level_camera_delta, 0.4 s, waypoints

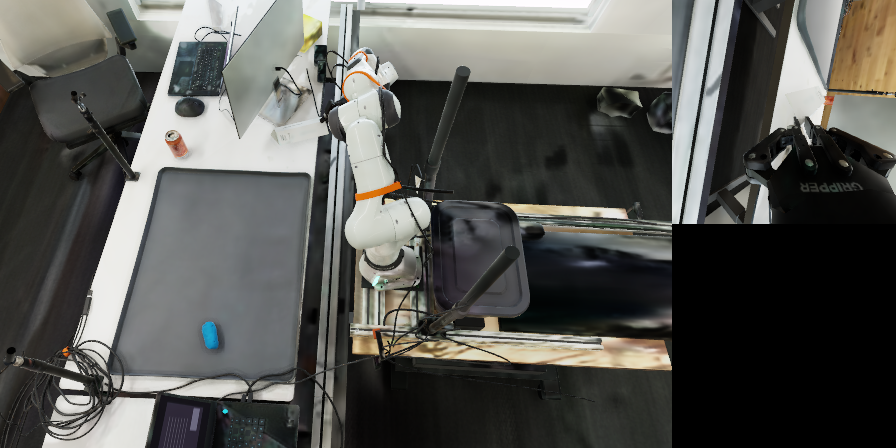R -48 1394 1194, -79 54 -29, -51 -84 -16, 16. Camera 1463, 0 89 46, 100 0 0

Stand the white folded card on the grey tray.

R437398365499486509484
